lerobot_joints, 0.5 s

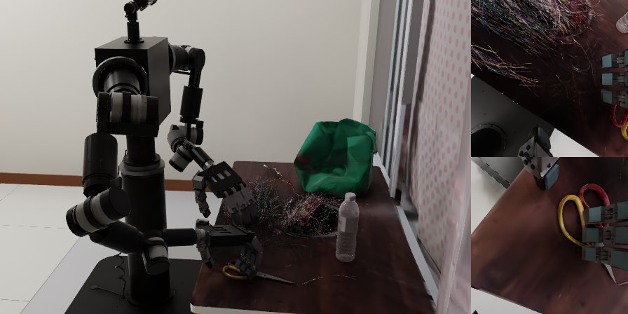R joints 79 -25 -132 -94 80 -32 -38, 277 -342 23, -14 -11 -98, -99 8 13, 70, tips -113 -55 137, -127 -132 128, -102 -152 130, -79 -173 128. L joints -84 -97 -42 81 -118 22 -38, 240 -111 80, -2 27 -96, 97 -23 -9, 114, tips -110 42 144, -161 174 128, -136 196 127, -108 213 121. Camera 463 -1776 913, -9 93 -34, 99 10 0
{"right_j1.pos": 78.5, "right_j2.pos": -25.2, "right_j3.pos": -132.4, "right_j4.pos": -94.3, "right_j5.pos": 79.8, "right_j6.pos": -31.9, "right_j7.pos": -37.5, "right_grip.pos": 62, "right_thumb_x.pos": -113.1, "right_thumb_y.pos": -55.2, "right_thumb_z.pos": 137.2, "right_index_x.pos": -126.8, "right_index_y.pos": -132.3, "right_index_z.pos": 128.4, "right_middle_x.pos": -102.0, "right_middle_y.pos": -152.2, "right_middle_z.pos": 129.8, "right_ring_x.pos": -78.6, "right_ring_y.pos": -173.3, "right_ring_z.pos": 128.3, "left_j1.pos": -84.0, "left_j2.pos": -96.9, "left_j3.pos": -42.0, "left_j4.pos": 80.6, "left_j5.pos": -117.6, "left_j6.pos": 22.3, "left_j7.pos": -37.5, "left_grip.pos": 100, "left_thumb_x.pos": -110.0, "left_thumb_y.pos": 42.2, "left_thumb_z.pos": 143.9, "left_index_x.pos": -160.6, "left_index_y.pos": 173.8, "left_index_z.pos": 128.0, "left_middle_x.pos": -135.9, "left_middle_y.pos": 196.3, "left_middle_z.pos": 127.5, "left_ring_x.pos": -107.6, "left_ring_y.pos": 213.1, "left_ring_z.pos": 120.8}

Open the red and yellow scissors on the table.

{"right_j1.pos": 77.8, "right_j2.pos": -32.7, "right_j3.pos": -127.6, "right_j4.pos": -94.5, "right_j5.pos": 85.4, "right_j6.pos": -27.9, "right_j7.pos": -48.1, "right_grip.pos": 62, "right_thumb_x.pos": -112.9, "right_thumb_y.pos": -55.4, "right_thumb_z.pos": 137.1, "right_index_x.pos": -126.9, "right_index_y.pos": -132.6, "right_index_z.pos": 129.0, "right_middle_x.pos": -102.0, "right_middle_y.pos": -152.0, "right_middle_z.pos": 128.8, "right_ring_x.pos": -78.6, "right_ring_y.pos": -173.3, "right_ring_z.pos": 128.2, "left_j1.pos": -85.6, "left_j2.pos": -101.1, "left_j3.pos": -44.1, "left_j4.pos": 73.3, "left_j5.pos": -112.3, "left_j6.pos": 19.2, "left_j7.pos": -41.2, "left_grip.pos": 100, "left_thumb_x.pos": -109.6, "left_thumb_y.pos": 42.6, "left_thumb_z.pos": 143.8, "left_index_x.pos": -160.2, "left_index_y.pos": 173.3, "left_index_z.pos": 128.2, "left_middle_x.pos": -135.4, "left_middle_y.pos": 195.7, "left_middle_z.pos": 127.8, "left_ring_x.pos": -107.1, "left_ring_y.pos": 212.5, "left_ring_z.pos": 121.1}
